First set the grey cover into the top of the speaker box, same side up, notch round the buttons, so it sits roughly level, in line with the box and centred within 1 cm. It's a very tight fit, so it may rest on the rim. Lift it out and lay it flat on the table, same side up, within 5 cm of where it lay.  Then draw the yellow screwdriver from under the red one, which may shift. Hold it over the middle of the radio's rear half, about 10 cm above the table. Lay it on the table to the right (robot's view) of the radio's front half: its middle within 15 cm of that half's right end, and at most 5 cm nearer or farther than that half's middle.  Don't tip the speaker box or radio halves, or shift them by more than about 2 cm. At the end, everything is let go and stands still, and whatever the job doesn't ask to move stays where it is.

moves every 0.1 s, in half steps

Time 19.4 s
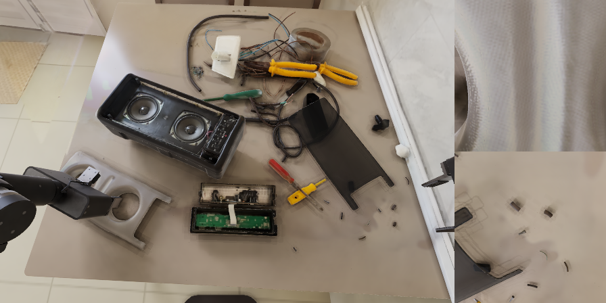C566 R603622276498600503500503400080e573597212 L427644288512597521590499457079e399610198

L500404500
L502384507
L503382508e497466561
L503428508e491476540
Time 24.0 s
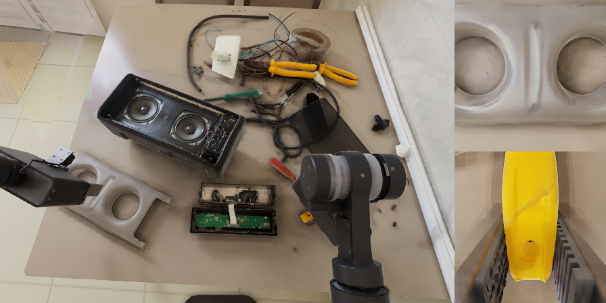C566 R548645275500600501551501414021e544596193 L428622289512597522590498457079e399604208

R515494476
R515494476
R513494476
R511458481
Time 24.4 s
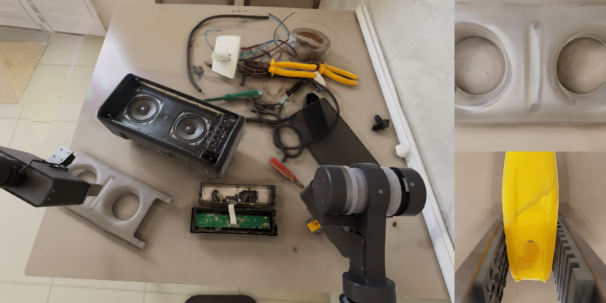C566 R551642269500600500551500414021e544597190 L428622289512597522590498457079e399604208

R509420487e504494520
R507402495
R507402495
R503442500
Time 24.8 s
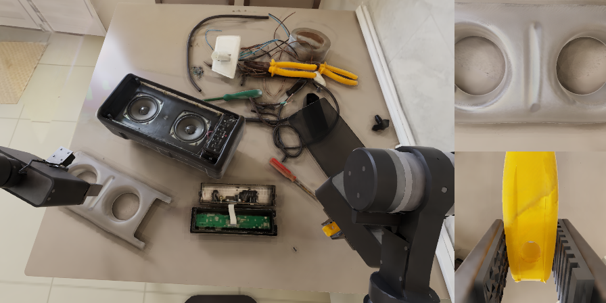C566 R553625267500600501551501414021e544595194 L428622289512597522590498457079e399604208

R500484506
hold
hold
R496502507504502498490e501502498
R486506525514506496490e502508489
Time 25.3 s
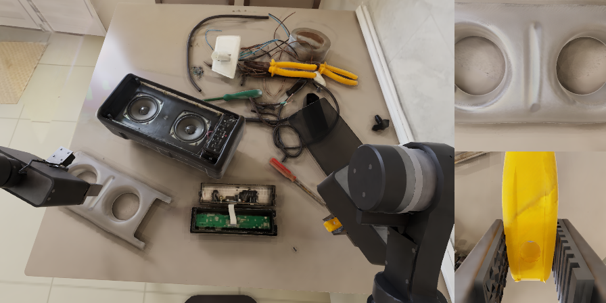C566 R552623269500600505550504413021e544596194 L428622289512597522590498457079e399604208

R470512543527510494490e504516477
R449512556536512495490e507524464
R425510559543512500490e510528455
R400506557546510505490e511530451
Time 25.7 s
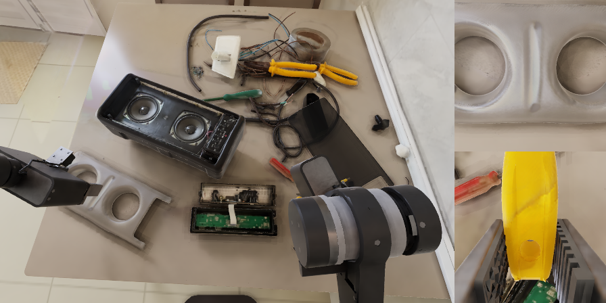C566 R538624282503594533541529414021e546600187 L428622289512597522590498457079e399604208

R380502544546508514490e513532445
R364498525543504521490e515530444
R363496505536500526490e513526448
R373496490527498526490e512522455
